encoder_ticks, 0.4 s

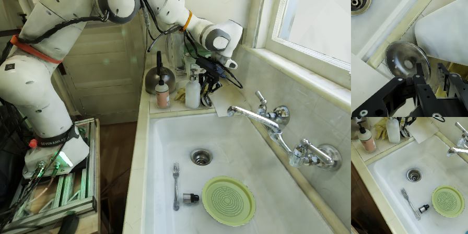R joints 9 46 -1 -77 11 107 -25, 647 131 60, -30 12 -95, -42 87 25, 26. Camera 245 -604 509, 25 77 -58, 94 -34 -5
2146,2569,2038,1169,2176,3264,1769,26

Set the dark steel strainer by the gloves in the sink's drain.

2145,2568,2038,1167,2180,3266,1766,23
